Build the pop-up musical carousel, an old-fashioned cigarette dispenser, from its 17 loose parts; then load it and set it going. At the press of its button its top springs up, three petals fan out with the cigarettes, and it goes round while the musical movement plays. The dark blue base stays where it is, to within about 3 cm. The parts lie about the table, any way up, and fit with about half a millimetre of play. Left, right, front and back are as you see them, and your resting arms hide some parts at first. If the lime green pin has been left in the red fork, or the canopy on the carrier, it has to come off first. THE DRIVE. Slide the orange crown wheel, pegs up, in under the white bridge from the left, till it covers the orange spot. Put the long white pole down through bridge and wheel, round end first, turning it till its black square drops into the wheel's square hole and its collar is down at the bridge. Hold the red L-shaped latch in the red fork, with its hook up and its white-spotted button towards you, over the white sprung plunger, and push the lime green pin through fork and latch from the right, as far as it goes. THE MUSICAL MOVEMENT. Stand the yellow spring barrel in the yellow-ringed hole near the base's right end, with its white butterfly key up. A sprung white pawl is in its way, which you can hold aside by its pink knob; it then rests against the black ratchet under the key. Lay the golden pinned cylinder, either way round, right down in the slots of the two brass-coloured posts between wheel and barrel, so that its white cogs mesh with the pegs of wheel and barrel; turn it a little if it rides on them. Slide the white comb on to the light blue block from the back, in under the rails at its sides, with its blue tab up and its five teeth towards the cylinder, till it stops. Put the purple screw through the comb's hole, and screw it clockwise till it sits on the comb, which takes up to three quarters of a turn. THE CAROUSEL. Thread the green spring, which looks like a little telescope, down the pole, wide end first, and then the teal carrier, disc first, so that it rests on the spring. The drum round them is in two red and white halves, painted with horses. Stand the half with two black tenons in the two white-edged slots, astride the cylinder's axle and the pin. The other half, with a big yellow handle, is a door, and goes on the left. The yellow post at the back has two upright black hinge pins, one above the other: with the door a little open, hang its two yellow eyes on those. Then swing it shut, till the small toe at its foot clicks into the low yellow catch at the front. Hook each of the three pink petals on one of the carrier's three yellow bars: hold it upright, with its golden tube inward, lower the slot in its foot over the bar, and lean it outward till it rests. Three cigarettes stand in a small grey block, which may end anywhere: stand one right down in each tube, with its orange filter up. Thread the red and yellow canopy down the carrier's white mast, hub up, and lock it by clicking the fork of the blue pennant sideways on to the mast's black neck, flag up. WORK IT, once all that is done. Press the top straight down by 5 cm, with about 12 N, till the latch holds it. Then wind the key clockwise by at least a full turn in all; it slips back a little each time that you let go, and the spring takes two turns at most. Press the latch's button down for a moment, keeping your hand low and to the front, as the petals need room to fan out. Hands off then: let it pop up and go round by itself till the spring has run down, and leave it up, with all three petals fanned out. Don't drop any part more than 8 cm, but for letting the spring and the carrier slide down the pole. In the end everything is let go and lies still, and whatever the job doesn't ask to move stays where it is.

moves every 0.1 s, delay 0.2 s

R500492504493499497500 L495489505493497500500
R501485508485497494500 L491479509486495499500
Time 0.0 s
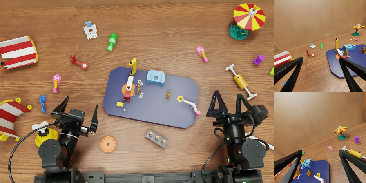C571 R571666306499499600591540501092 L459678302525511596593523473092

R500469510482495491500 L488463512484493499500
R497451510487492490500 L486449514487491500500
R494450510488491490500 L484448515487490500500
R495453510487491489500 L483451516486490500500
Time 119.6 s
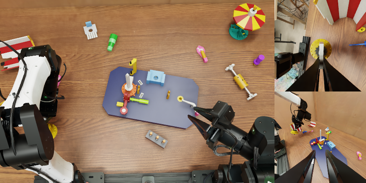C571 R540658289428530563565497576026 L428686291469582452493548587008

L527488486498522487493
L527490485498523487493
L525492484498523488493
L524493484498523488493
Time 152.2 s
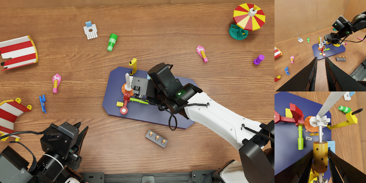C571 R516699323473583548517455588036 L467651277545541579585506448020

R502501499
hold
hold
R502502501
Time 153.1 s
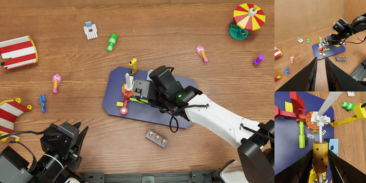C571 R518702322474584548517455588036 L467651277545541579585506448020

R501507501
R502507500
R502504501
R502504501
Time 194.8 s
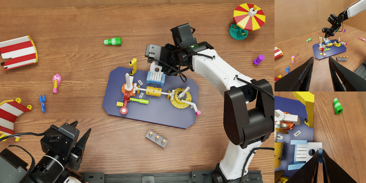C571 R522702349455584530517475595008 L467651277544540580586507449039

R503496506
R502496506
R501496505
R501496505
R501496505
R501497504
R501497504
R500497503
R500497502
R500497502
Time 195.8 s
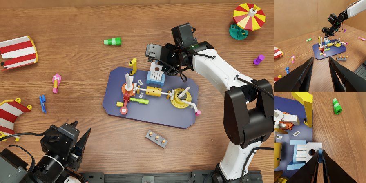C571 R523702350455584531517474595008 L467651277544540580586507449039

R500497502
R499497502
R499498502
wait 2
R501503500495499500492
R503506500491499501492
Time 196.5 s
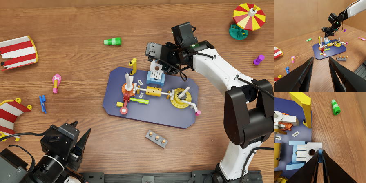C571 R523701350455583531517474595008 L467651277544540580586507449039

R501509502487499503492
R500519500483499503492
R498525496481499503492
R497524496482499504492
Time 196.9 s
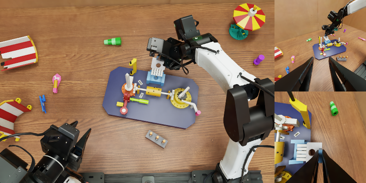C571 R524698352454585524518482597008 L467651277544540580586507449039

R495519496488499503492
R495517496492499502492
R496516494494499501492
R496516494494499501492
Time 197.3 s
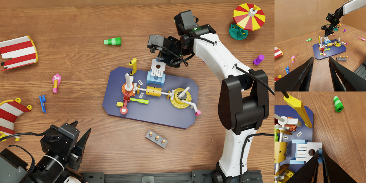C571 R524700352452586515518493598008 L467651277544540580586507449039

R497517493494499501493
R497518494494499500493
R498518494494499500493
R498515494495499500493
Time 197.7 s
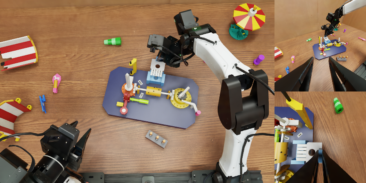C571 R523700352451586514518494598008 L467651277544540580586507449039

R499508496
R499503498
R500502498
R500502499
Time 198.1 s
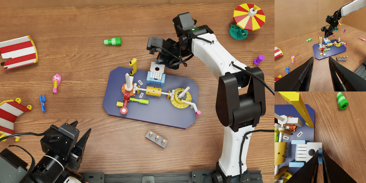C571 R523703351451586511517498598008 L467651277544540580586507449039

R500502499
R500502499
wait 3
R500501498
R499501496
R499501495
R500501494
R500501493500500499493
R499501492
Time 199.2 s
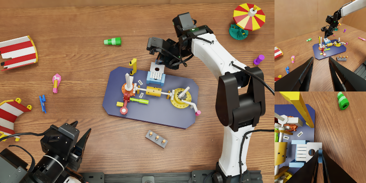C571 R523704350451586510517498599008 L467651277544540580586507449039

R499500491
R499500490
R499501489
R498501487
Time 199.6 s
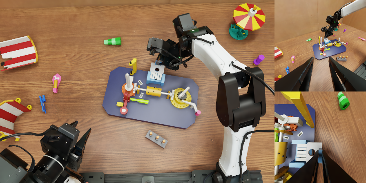C571 R523704350450586511517498599008 L467651277544540580586507449039

R500501488
R503501488
R504501489
R505501489
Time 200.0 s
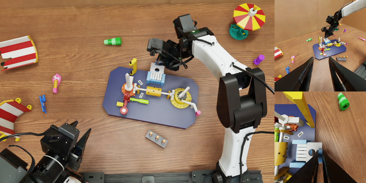C571 R523704350450586511517497599008 L467651277544540580586507449039

R506501489
R507501490
R504501491
R501501491
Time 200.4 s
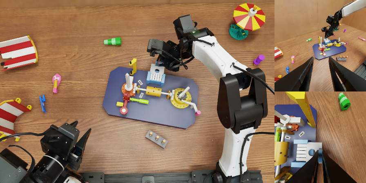C571 R523704349449586510517498599008 L467651277544540580586507449039

R501501491
R499501492
R498501492
R497501492
R495501492
R494501493
R497501493
R500501493
R502501493
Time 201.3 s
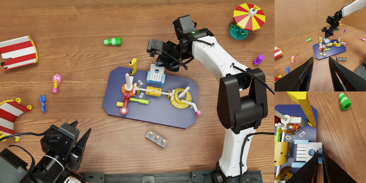C571 R522704349449586510516498599008 L467651277544540580586507449039

R504501493
R504501493
R504501493
R504501493
R503501493
R503501494
R503501495
R502501496
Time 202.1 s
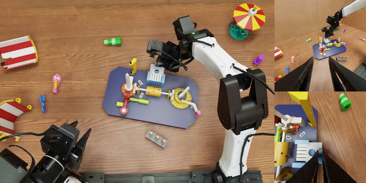C571 R523704348449586511516497599008 L467651277544540580586507449039

R501500497
R501500497
hold
hold
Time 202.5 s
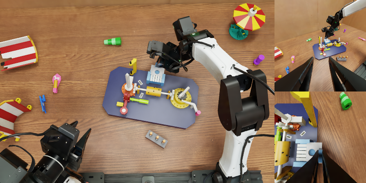C571 R523704348450586511517497599008 L467651277544540580586507449039

hold
hold
R502500500500501499514
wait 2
R497494508504501502491
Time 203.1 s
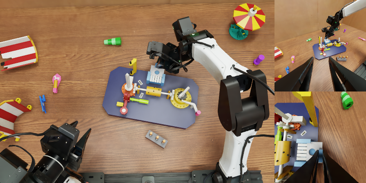C571 R524705345453588508517500599020 L467651277544540580586507449039

R497495508503501502491
R497495506503500502495
R497495504
R497495504
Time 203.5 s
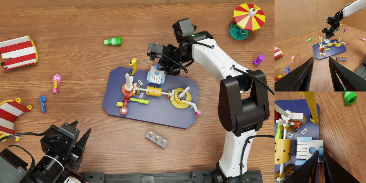C571 R524705346453588509518499598012 L467651277544540580586507449039

R498496502
R494496498
R491496493500499502500
R491497490
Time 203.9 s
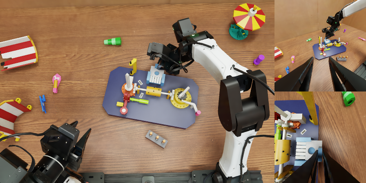C571 R524705347452587511518497598012 L467651277544540580586507449039

R492498488
R494500488
R495501488
R495500488
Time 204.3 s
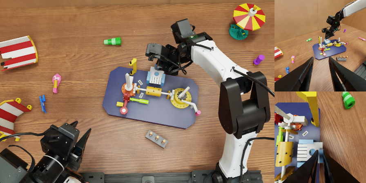C571 R522704345452587511517497598012 L467651277544540580586507449039

R495500487
R495500487
R496500491
R497501494
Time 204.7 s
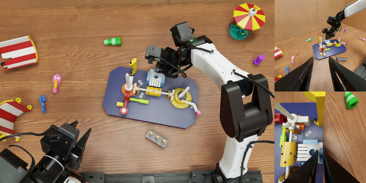C571 R521704342452587511517497598012 L467651277544540580586507449039

R497501495
R497501495
R497501495
R497501495
R497501495
R497502495
R497502495
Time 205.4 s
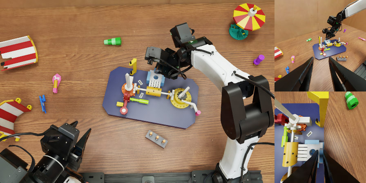C571 R521703342451587512518497598012 L467651277544540580586507449039

R497502495
R497502495
R498502496
R497502496
R497502496
R498502497
R498501497
R497501497
R498501497
R498501497499499501507
R498501497499499501507
R498500498
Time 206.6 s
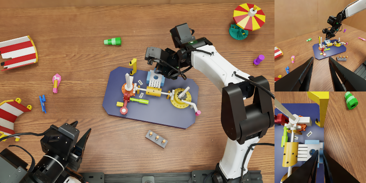C571 R521704341452587512518496598015 L467651277544540580586507449039

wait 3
R504494500
R508488500
R511482500
R514478500
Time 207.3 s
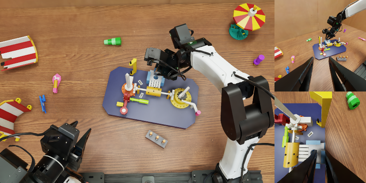C571 R521704341451587511517497598019 L467651277544540580586507449039

R516472500
R518468500
R523466502501505501500
R528466504501508500500
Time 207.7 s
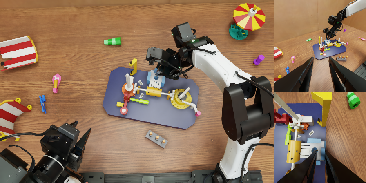C571 R523701340452587509516499599020 L467651277544540580586507449039

R538470508500514498500
R546476512499520496500
R554484524502525494500
R560491524499528492500
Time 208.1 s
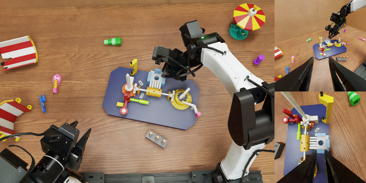C571 R529694336451587506523506597020 L467651277544540580586507449039

R562495522498529490500
R563496521498530488500
R564496521499530488505
R565495521499531487505
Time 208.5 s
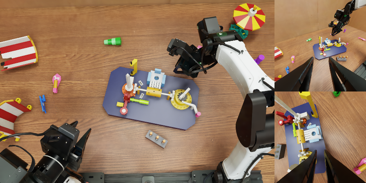C571 R541693339455589511546512588020 L467651277544540580586507449039

R566495520499531487508
R566495520498531487506
R567493521499531488508
R568492523500531487506
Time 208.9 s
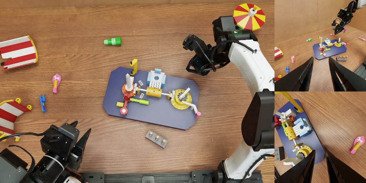C571 R554693340463592514567516572029 L467651277544540580586507449039

R568490525501531487508
R568491525501531487505
R569494523500531487507
R569497522499531487505
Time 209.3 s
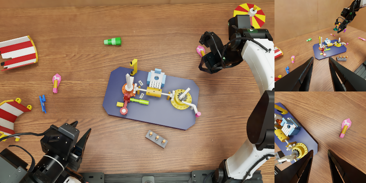C571 R567692342471594518584516552039 L467651277544540580586507449039

R570500521498531487508
R571502519497531487506
R572501518497532487508
R572500518497532487505
